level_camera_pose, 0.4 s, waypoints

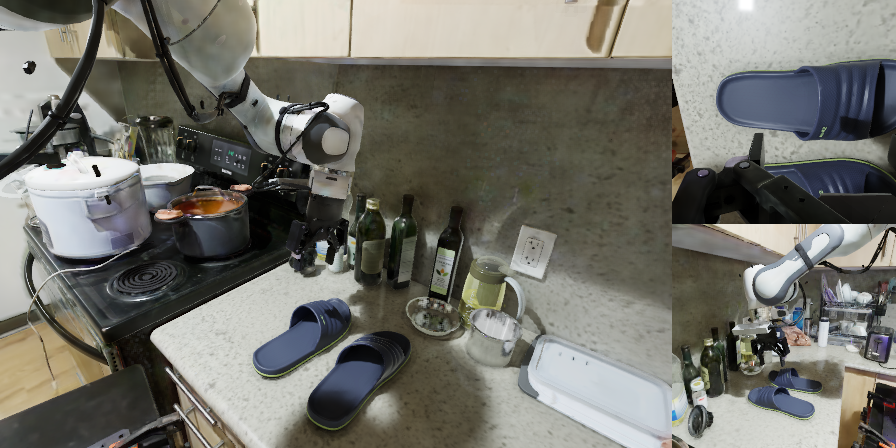R -36 382 624, -17 97 -15, 70 22 68, 87. Camera 559, 1 41 91, 100 -3 0
R491595406483597485570522568087

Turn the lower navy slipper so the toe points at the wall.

R490596405484598485570522568088
